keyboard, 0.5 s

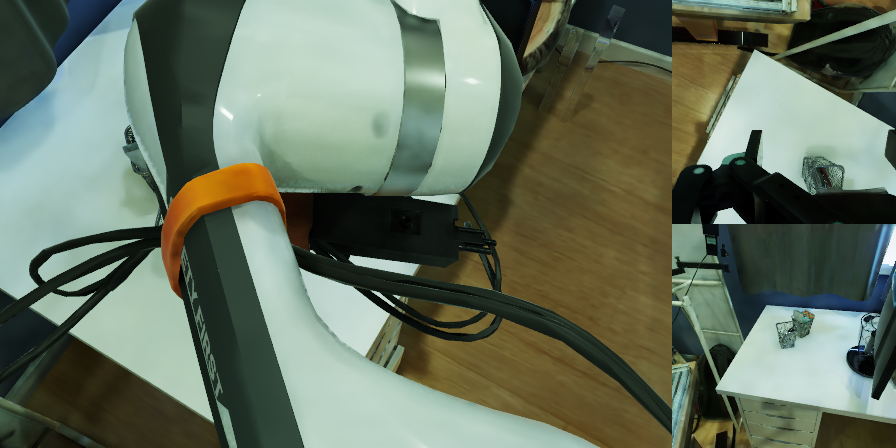R -42 559 246, -22 96 -18, -98 -22 5, 88. Camera 1051, 0 90 44, 100 0 0

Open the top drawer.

> d25 f72 w9 i1 e1 j2
